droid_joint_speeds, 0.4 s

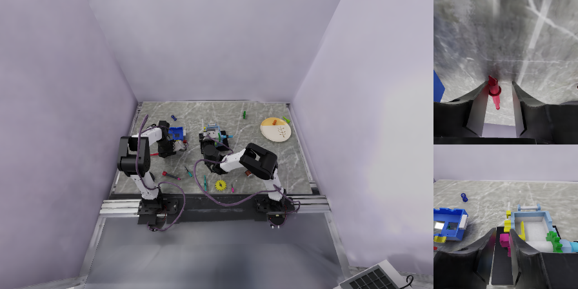R joints 60 119 58 63 52 2, 362 63 147, 99 14 3, 14 -99 -6, 23. L joints -3 102 61 -45 4 80, 312 313 19, 6 -7 -100, -99 -11 -5, 36. Camera -196 22 937, 53 -3 -85, -2 -100 2

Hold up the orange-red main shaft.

[0.00, 0.00, 0.00, 0.00, 0.00, 0.00, 0.74, 0.00, 0.00, 0.01, -0.01, 0.00, -0.01, 0.58]
